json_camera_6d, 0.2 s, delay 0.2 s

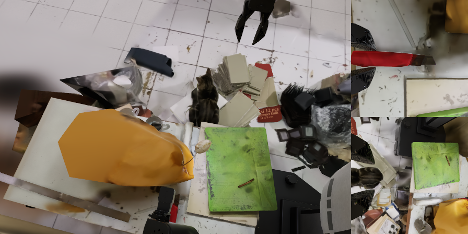R 261 -278 918, -15 76 63, -99 -15 -5, 49. L -18 411 931, 16 35 92, 97 13 -22, 32. Camera 1050, 0 -38 -92
{"right": {"position": [0.261, -0.278, 0.918], "rotation": [-0.055, 0.630, -0.774, -0.988, -0.147, -0.050], "gripper": 0.049}, "left": {"position": [-0.018, 0.411, 0.931], "rotation": [0.197, -0.929, 0.314, 0.967, 0.132, -0.217], "gripper": 0.032}}

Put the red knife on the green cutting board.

{"right": {"position": [0.261, -0.278, 0.918], "rotation": [-0.055, 0.631, -0.774, -0.988, -0.148, -0.051], "gripper": 0.050}, "left": {"position": [-0.033, 0.400, 0.904], "rotation": [0.193, -0.930, 0.314, 0.969, 0.130, -0.212], "gripper": 0.000}}
